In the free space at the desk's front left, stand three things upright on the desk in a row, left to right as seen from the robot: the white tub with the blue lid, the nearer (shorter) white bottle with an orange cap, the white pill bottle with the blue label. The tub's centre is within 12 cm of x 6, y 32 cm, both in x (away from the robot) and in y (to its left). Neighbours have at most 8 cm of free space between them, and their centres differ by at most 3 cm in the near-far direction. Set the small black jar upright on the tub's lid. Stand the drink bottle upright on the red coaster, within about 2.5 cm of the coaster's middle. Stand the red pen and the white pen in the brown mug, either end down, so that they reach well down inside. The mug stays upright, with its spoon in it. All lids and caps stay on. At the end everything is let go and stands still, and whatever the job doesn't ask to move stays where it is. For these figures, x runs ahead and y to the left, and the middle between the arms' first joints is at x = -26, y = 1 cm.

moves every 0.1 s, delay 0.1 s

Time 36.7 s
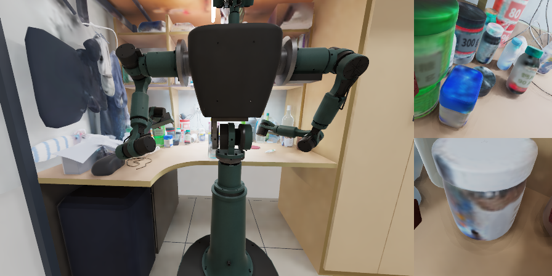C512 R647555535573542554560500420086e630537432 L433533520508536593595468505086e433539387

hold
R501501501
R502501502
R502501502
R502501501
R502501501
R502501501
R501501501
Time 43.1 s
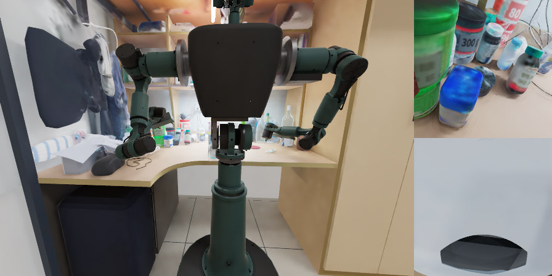C512 R658561543573542554560500420084e635535437 L433533520508536593595468505086e433539387

R500500500500500500486
R500500500500500500486
R500500500500500500486
R500496500
R500491500
R500494500
R500497500
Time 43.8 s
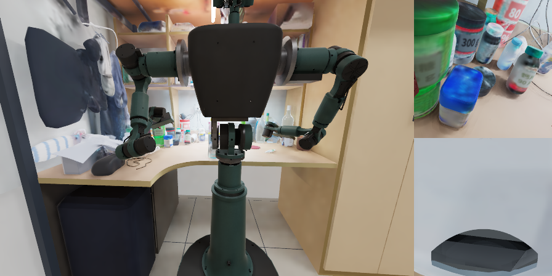C512 R658560543572543554560500420084e635535437 L433533520508536593595468505086e433539387

hold
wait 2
R496500504e497499504
R487502514e488495514
R476502525e479490525
R470499529e474486530
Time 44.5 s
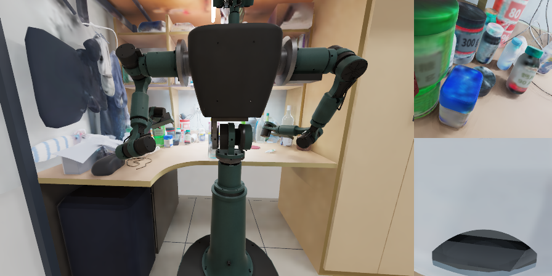C512 R654560548573543553559499419084e631533442 L433533520508536593595468505086e433539387

R472496526e475485526
R482496517e483490517
R492497507e493495507
R499499502
hold
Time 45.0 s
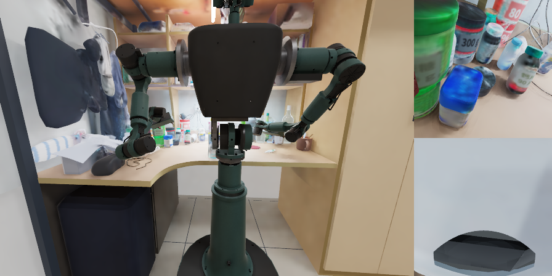C512 R645559556572543554560500420084e623529450 L433533520508536593595468505086e433539387

hold
hold
R500501500
R500502500
R500502500
R500502500
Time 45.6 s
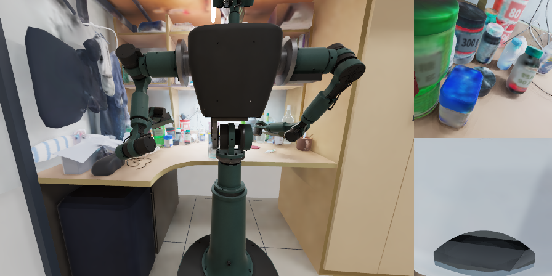C512 R645560556573543554560500420084e623529450 L433533520508536593595468505086e433539387

R500503500
R500503500
R499503499
R500503500
R500503500
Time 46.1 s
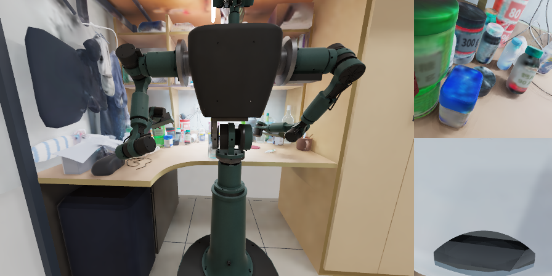C512 R646561556573543554559500420084e623529450 L433533520508536593595468505086e433539387

R500503500
R500503500
R500503500
R500504499
R500504499
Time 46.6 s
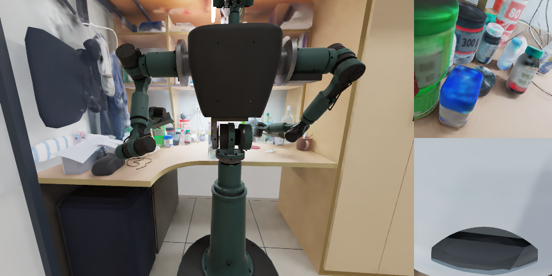C512 R646561556573542554559500420084e623529450 L433533520508536593595468505086e433539387

R500504500
R500500500
R500500500
hold
hold
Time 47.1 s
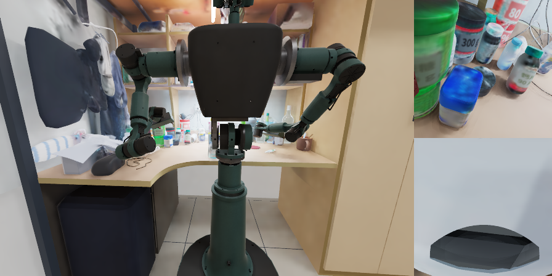C512 R646561556573541554560500420084e623528450 L433533520508536593595468505086e433539387

hold
R500500500500500500514
R500499500
R492492494
R484484488
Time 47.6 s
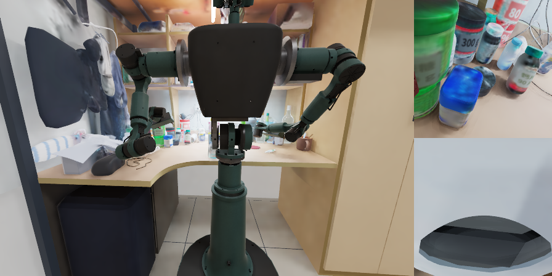C512 R645561556573542554559500420088e623529450 L433533520508536593595468505086e433539387

R474475481
R468469477
R477466471496500507460
R490466466491500513460
R497482479494500508460
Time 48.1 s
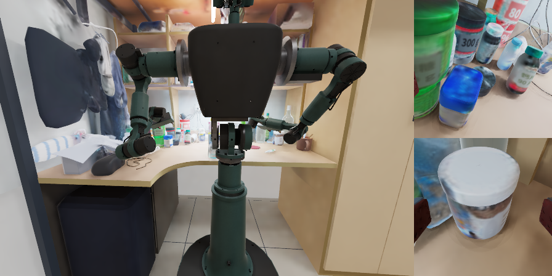C512 R633544541569552551560500420055e619531446 L433533520508536593595468505086e433539387

R499496496499500502466
R500500500500500500478
R500499500500500500492
hold
hold
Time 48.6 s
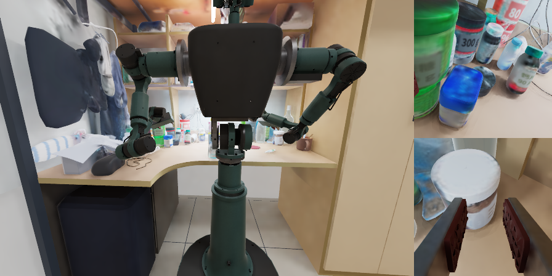C512 R633543540567554550560500420023e620532445 L433533520508536593595468505086e433539387

hold
R512503495497502503500e505501500
R539511482491506510500e517502500
R561515467485508518500e530502499
R564510461485506522500e535501499
R553503464490503521500e533500498
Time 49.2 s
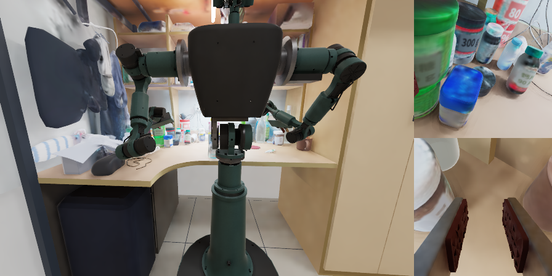C512 R651548530558574535554497416022e627532445 L433533520508536593595468505086e433539387

R532500476495501515500e521500498
R512498490498501506500e509499500
R502499498
hold
hold
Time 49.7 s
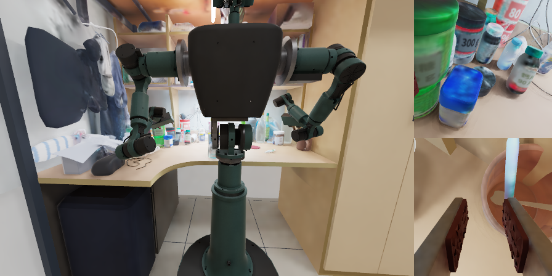C512 R663548522545585527552500415022e636532444 L433533520508536593595468505086e433539387

hold
R505511504e502502496
R516532510e506505490
R518537509e507505488
R510519503e504503493
R502504501
hold
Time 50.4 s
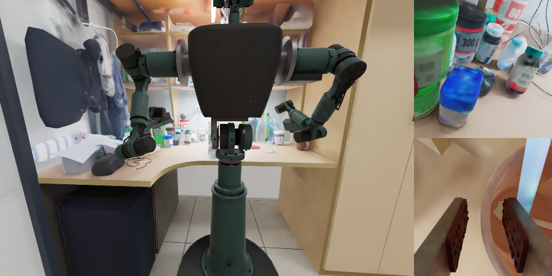C512 R668558525545585527552500415022e637534441 L433533520508536593595468505086e433539387

hold
hold
R501500499500500500479
R500500499500500500479
R500500500500500500493
R500500500500500500493
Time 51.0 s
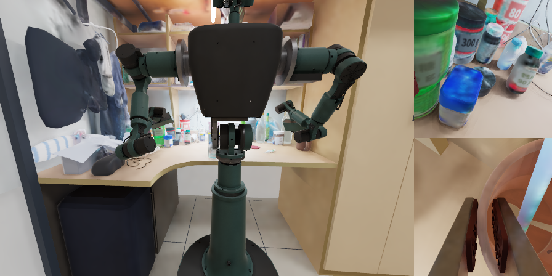C512 R668558525545585527552499415008e637533441 L433533520508536593595468505086e433539387

R500500500500500500493
R497493501
R494486502
R496491502
R499497501
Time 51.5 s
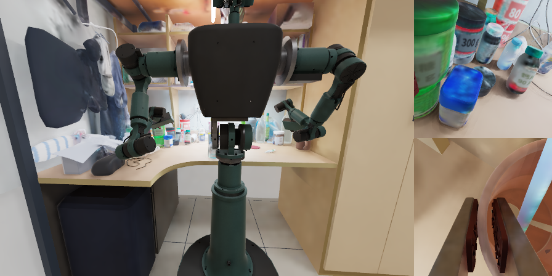C512 R666556525545585526551500414008e637533443 L433533520508536593595468505086e433539387

hold
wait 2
R499500503500497500493e501500499
R495501508499489501493e505500498
R489503513498480501493e509500496
R483502518499474501493e511500495
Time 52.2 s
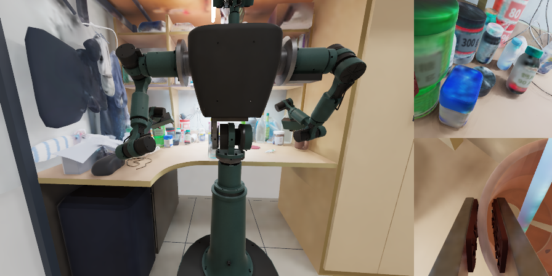C512 R664556527541586531562499421008e638533442 L433533520508536593595468505086e433539387

R479501519499470501493e513500495
R477500519500468501493e515499495
R475498517502470500493e514499494
R477497513503473500493e512499495
R481497509502479500493e509499496
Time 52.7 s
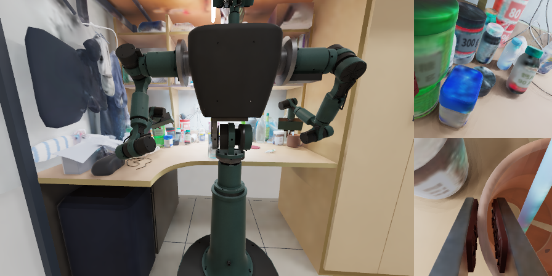C512 R652557537517586548594500466008e645532440 L433533520508536593595468505086e433539387

R489497505501488500493e506499499
R496499502501496500493e502500499
hold
hold
hold
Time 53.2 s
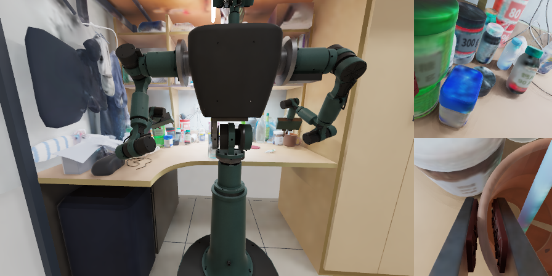C512 R648556539509585551598500481008e648532439 L433533520508536593595468505086e433539387

hold
R500501500
R500502500
R500503500e516495498
R500503500e521493498
R502503499
R501502500
R500503500
